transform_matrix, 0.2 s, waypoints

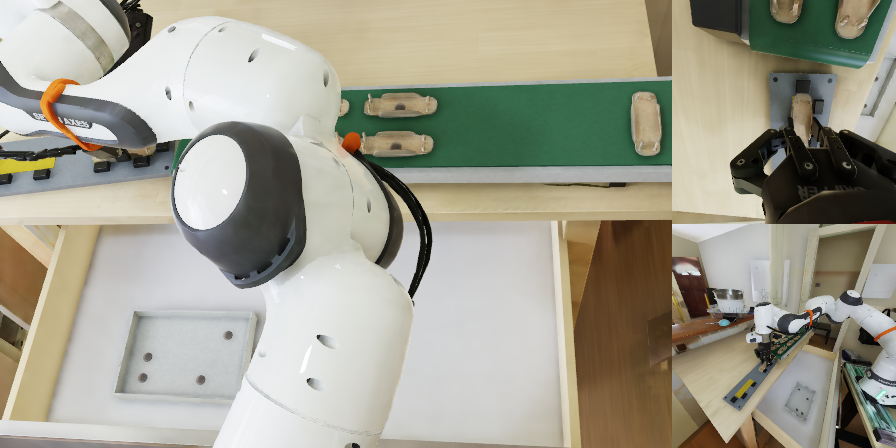R 669 151 28, 1 0 -100, -99 14 -1, 32. Camera -48 -193 848, 52 6 -85, -17 -97 -17
matrix: -0.143 -0.990 0.007 0.669 -0.990 0.143 0.004 0.151 -0.005 -0.007 -1.000 0.028; gripper: 0.032

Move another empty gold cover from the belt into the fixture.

matrix: -0.142 -0.990 -0.004 0.669 -0.990 0.142 0.003 0.151 -0.002 0.004 -1.000 0.028; gripper: 0.048
